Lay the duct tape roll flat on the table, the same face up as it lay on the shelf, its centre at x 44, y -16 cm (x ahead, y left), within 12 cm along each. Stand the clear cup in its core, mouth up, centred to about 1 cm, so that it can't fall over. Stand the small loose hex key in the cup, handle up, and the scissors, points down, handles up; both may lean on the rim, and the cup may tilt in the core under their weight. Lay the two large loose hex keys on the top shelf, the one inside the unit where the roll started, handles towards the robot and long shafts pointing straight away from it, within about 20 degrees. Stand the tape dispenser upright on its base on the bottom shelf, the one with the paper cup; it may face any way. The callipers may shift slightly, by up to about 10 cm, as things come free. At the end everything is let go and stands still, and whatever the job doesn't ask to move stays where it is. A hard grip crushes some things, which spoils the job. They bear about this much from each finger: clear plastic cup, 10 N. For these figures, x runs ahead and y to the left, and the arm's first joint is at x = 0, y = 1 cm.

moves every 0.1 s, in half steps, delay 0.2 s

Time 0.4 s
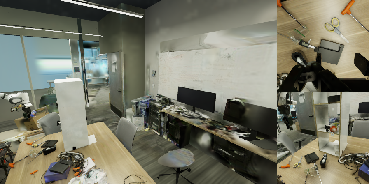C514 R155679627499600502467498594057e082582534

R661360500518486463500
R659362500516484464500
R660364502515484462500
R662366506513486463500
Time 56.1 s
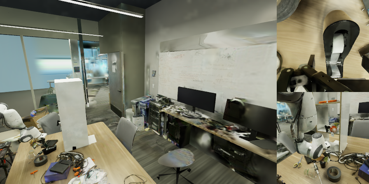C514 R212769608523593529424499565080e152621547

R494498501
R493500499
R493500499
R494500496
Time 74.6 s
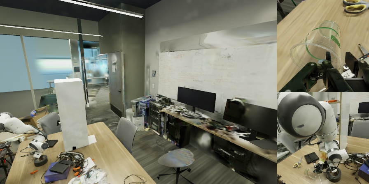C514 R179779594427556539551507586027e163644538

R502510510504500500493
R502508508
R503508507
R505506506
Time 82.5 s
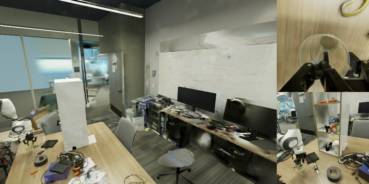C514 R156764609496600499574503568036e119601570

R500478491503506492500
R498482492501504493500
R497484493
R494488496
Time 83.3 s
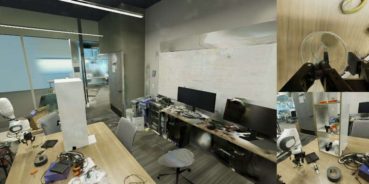C514 R155760608501600500575500566036e115598569

R503504501
R501504502
R501504502
R501504502
R501504502
R501504502
R501504502
R501504502
R501504502
R501504502
R501504502
R502504504
R504502503
R502502504
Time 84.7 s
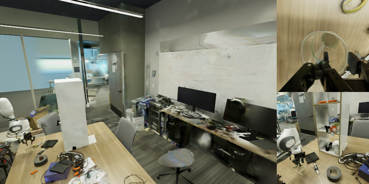C514 R155761607501600500575500566036e115598569

hold
hold
hold
hold
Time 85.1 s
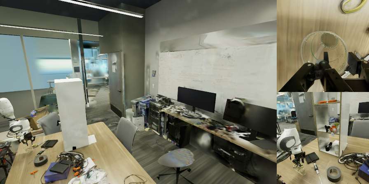C514 R156761608501600500575500566036e115599569

R500500500501500502508
R500500500501500502508
R500500500501500502506
hold
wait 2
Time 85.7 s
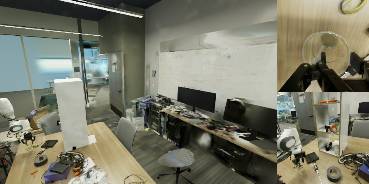C514 R156761608501600500575500566045e115599569

hold
hold
hold
hold
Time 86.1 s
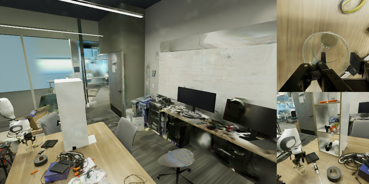C514 R156761608500600500575500566045e115599569

R497494499
R497488499
R497488499
R497488499
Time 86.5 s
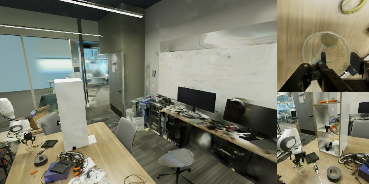C514 R156761608500600500575500566045e116599569

R497490499
R497490499
R497490499
R497490499
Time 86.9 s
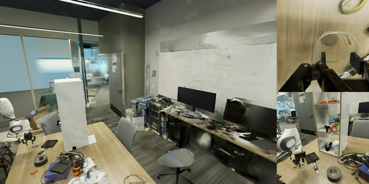C514 R156761608500600500575500566045e115599569

R499492498
R498496496
R498498496
R497500495
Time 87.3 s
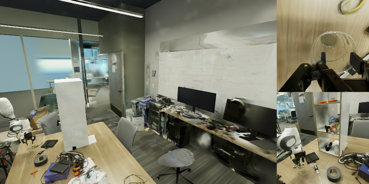C514 R156760608500600500575500566045e115598568

R497502495
R497502495
hold
hold
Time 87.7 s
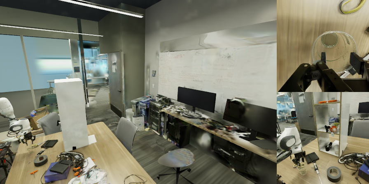C514 R156760608500600500575500566045e115598568

hold
hold
hold
R501506502501500497492
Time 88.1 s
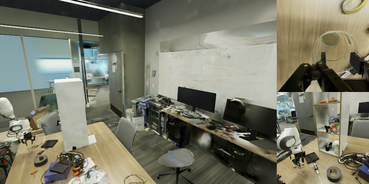C514 R156760607499600500575501566045e115598568

R499512503501500497492
R499516503501500497494
R498522505
R500526504
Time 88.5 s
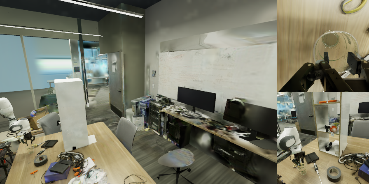C514 R155760608500600500575500566036e114598568

R501530506
R501534506
R501536506
R502536508
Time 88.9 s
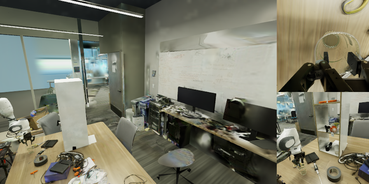C514 R155761607500600500575500567036e115598569

R502538510
R503538512
R504536514
R505534515503502501516
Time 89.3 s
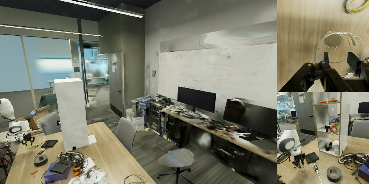C514 R155763606501600499575500566036e116600570

R506532517503502501516
R506532517503500501514
R505530515
R507530514
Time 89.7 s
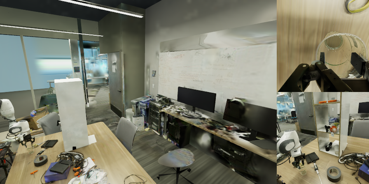C514 R154765606501600499575500566050e117601572

R507530514
R507530514
R507532514
R506532513
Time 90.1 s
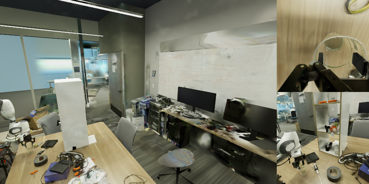C514 R154767607501600499575500566053e117603573

R508532512
R508532512
R505532511
R503534512
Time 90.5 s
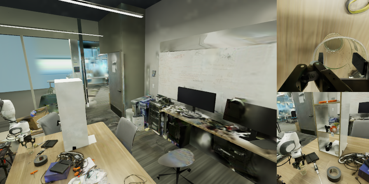C514 R154768607501600499575499566052e118604574

R502536510
R502538510
R500500500500500500500
R500500500
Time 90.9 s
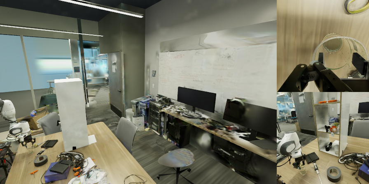C514 R155769607502600500575499567052e118604574

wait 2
R498466501
R498430501
R496398500
R493378499
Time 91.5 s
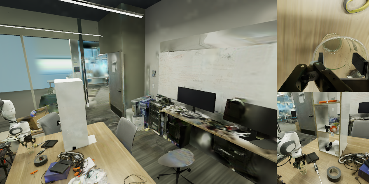C514 R156767607502600500575498566052e117603573

R490404498
R489440494
R489474490
R494496487
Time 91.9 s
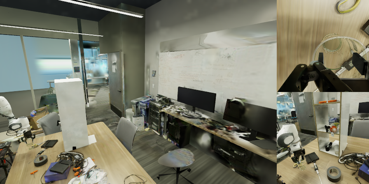C514 R156753609502600501575498566052e110594565

R498506490
R502506495
R504504498
R503504501
